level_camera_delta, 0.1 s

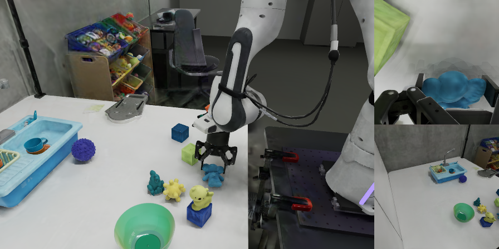R 92 626 675, -9 98 -16, 98 6 -20, 75. Camera 646, 0 54 84, 100 0 0

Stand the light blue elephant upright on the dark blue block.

R498475504500500500460
